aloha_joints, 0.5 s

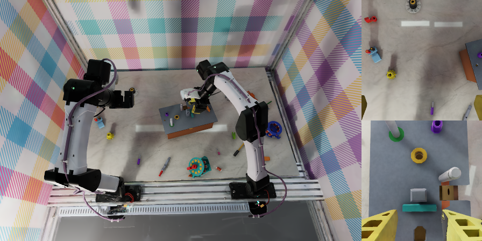R joints 25 125 122 -81 -29 -78, 365 -43 161, -13 48 -87, 97 25 0, 42. L joints -10 81 107 -87 -5 -8, 290 269 328, 48 0 -88, 0 -100 -1, 100. Camera -162 21 959, 49 -1 -87, -2 -100 -1
[-0.173, 1.411, 1.871, -1.523, -0.084, -0.145, 1.00, 0.444, 2.179, 2.129, -1.413, -0.512, -1.354, 0.42]

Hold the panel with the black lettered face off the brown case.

[-0.173, 1.411, 1.871, -1.523, -0.084, -0.145, 1.00, 0.462, 2.173, 2.069, -1.355, -0.507, -1.334, 0.41]
